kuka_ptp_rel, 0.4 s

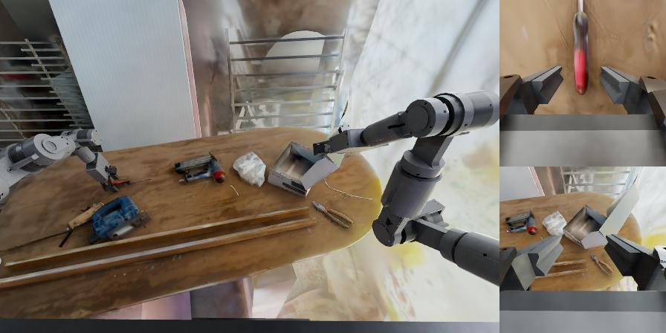R joints 144 -93 -84 -120 -8 132 5, 608 -243 389, 64 6 -77, 9 -100 0, 62. L joints 18 64 -127 10 23 54 83, 775 662 20, 20 5 -98, -95 -24 -21, 57. Torso joints 88. Base. Camera 105 -1 839, 70 1 -72, 1 -100 0

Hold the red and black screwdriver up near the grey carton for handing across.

R: GRIP(63.7)
L: PTP_REL {A1 -0.07, A2 -0.04, A3 0.01, A4 0.07, A5 0.00, A6 0.00, A7 0.00}
L: GRIP(0.0)
